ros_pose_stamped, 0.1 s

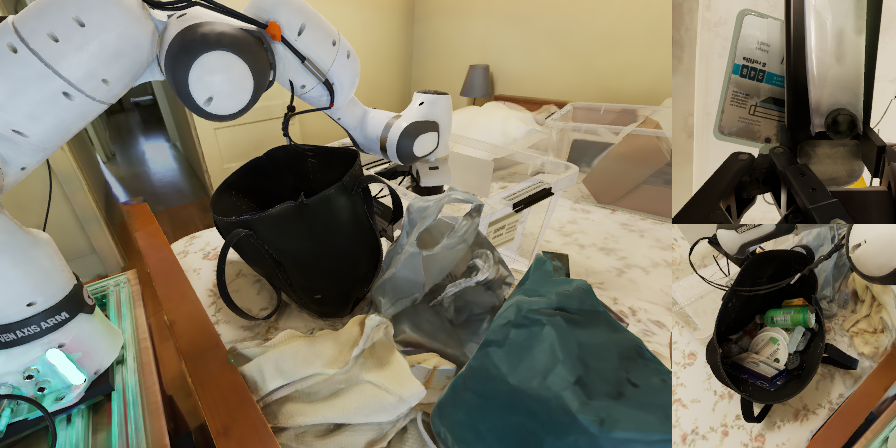R 771 -46 89, 9 1 -100, 98 17 9, 51. Camera 195 -548 545, 45 74 -51, 84 -54 -4
pose: {position: {x: 0.7710, y: -0.0459, z: 0.0887}, orientation: {x: 0.643, y: 0.765, z: 0.031, w: 0.031}}
gripper: {position: 0.0506}

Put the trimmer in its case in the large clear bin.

pose: {position: {x: 0.7765, y: -0.0464, z: 0.0875}, orientation: {x: 0.642, y: 0.765, z: 0.038, w: 0.038}}
gripper: {position: 0.0709}
